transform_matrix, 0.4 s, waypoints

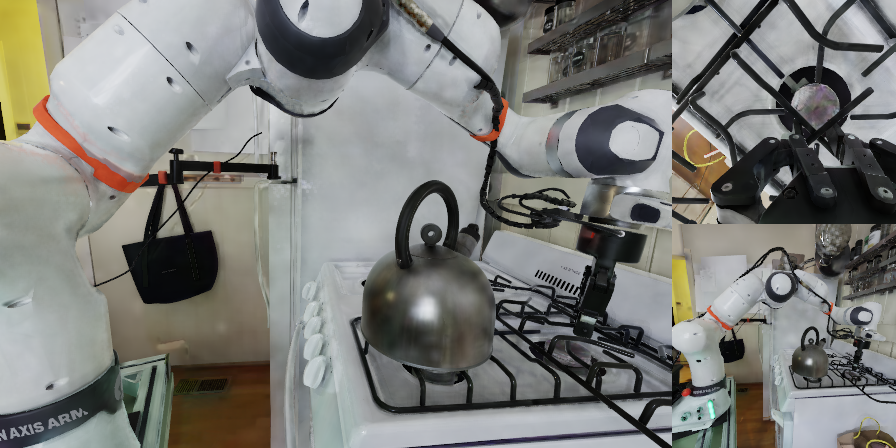R 702 -161 63, -11 4 -99, 89 45 -8, 31. Camera 159 -394 290, 41 90 -17, 91 -41 3
matrix: -0.440 0.891 -0.115 0.702 0.893 0.447 0.044 -0.161 0.090 -0.083 -0.992 0.063; gripper: 0.031

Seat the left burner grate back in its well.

matrix: -0.441 0.890 -0.115 0.703 0.893 0.448 0.042 -0.148 0.089 -0.085 -0.992 0.116; gripper: 0.000
